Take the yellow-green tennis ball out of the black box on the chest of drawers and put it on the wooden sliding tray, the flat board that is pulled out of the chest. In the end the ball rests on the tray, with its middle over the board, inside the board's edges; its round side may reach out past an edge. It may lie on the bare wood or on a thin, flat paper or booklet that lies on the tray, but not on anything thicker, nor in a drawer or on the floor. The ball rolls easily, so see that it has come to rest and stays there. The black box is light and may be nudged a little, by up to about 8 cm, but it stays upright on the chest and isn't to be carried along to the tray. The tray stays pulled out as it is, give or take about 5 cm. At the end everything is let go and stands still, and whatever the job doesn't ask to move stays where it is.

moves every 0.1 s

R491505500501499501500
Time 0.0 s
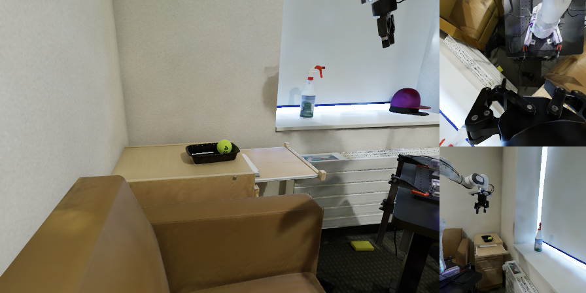C520 R657499509529595492436513424088e713430422

R481510500502498501500
R463519500504497503500
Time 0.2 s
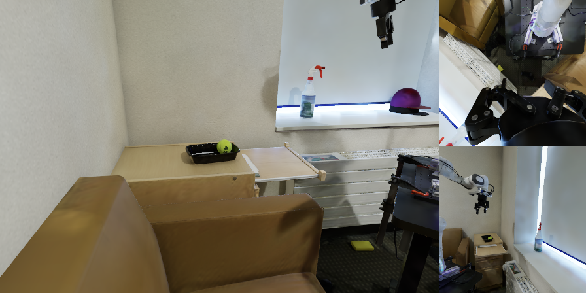C520 R655500509529596494437514424088e713430422

R449526499506496504500
R433533498507495505500
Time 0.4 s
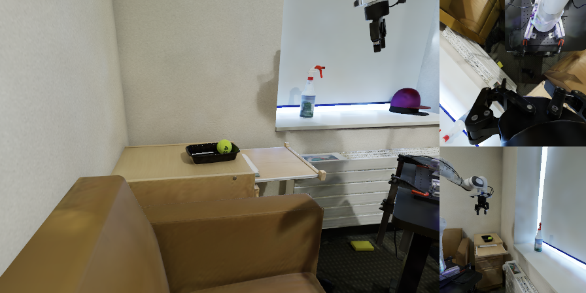C520 R648504509527596498439515422088e711430424

R423537496508495506500
R417538496509494507500
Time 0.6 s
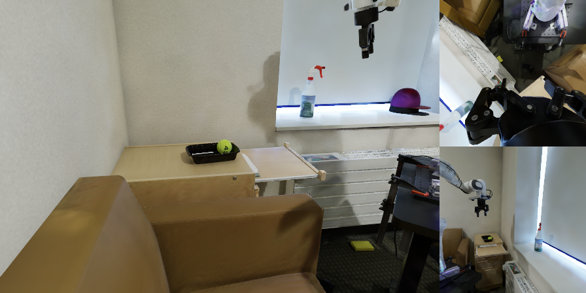C520 R636509509524597504442517420088e708429426

R415539496509494507500
R414538495509494507500
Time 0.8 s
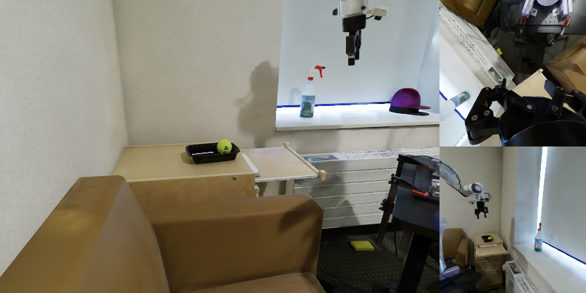C520 R623515508520597510445519419088e703428429

R414537496508495507500
R414535497509495506500
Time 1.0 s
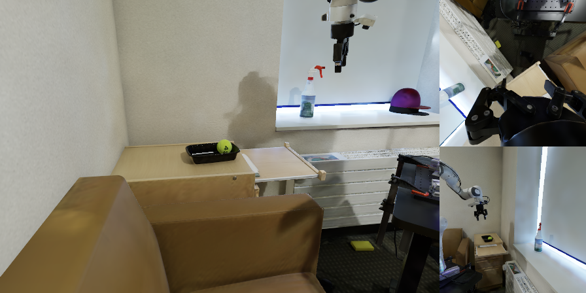C520 R611521507516598514447520417088e698428432

R413533500510494506500
R411532502510494506500
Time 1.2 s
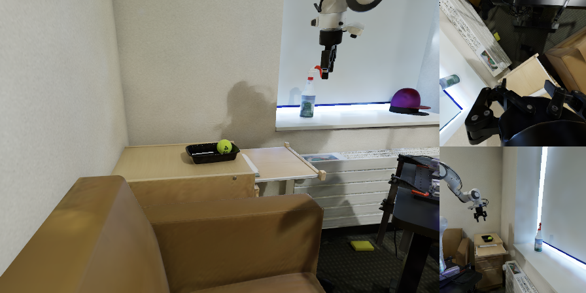C520 R598526505512597519450522416088e691428436

R410532502510494506500
R409532503510494506500
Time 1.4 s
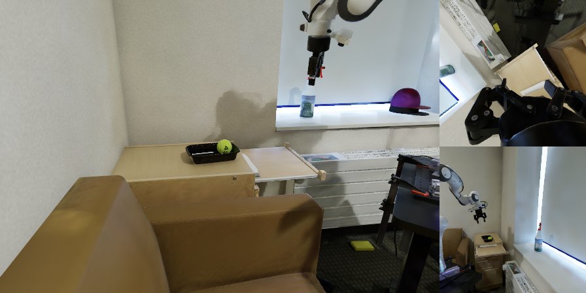C520 R586531505508597524452525416088e684429440

R408533503511494506500
R407534503511494506500
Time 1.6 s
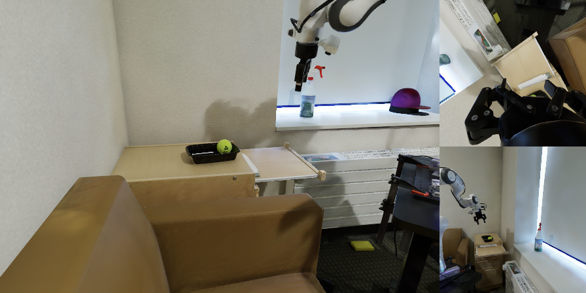C520 R574536504504595530455528415088e676432444

R406535503510494506500
R406536503510493506500
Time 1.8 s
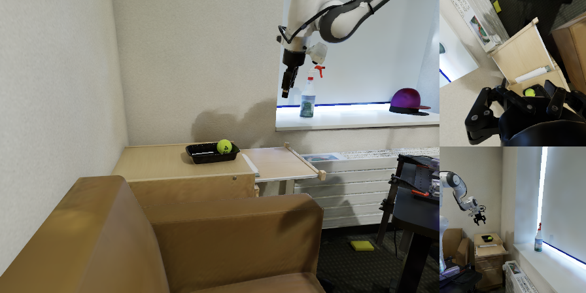C520 R561542504500594534458531415088e667435447

R405537504510493506500
R405539505510494507500
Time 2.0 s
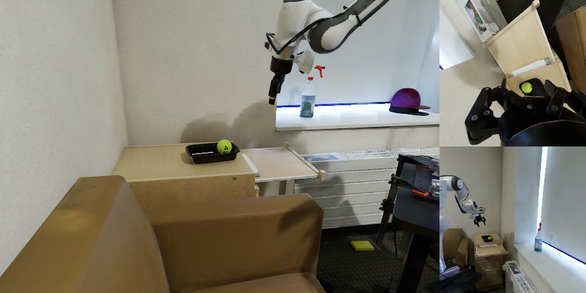C520 R549547503495592538461534414088e658440451

R405541507510494507500
R407544510511494507500
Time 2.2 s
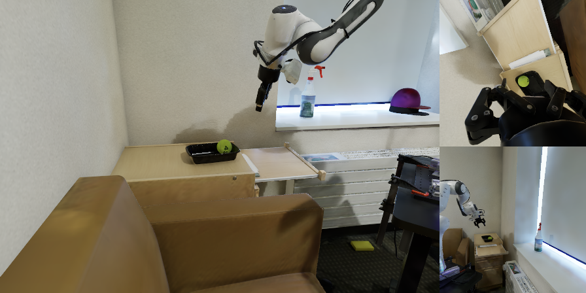C520 R536553503491590542463536414088e649447453

R408547512511494508500
R410552515512493508500
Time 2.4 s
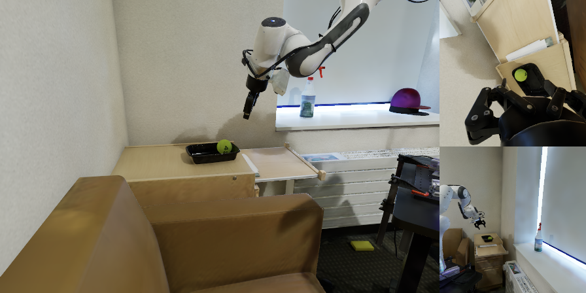C520 R525560503487588546465539415088e641455454

R412555517512493508500
R424554519511494507500
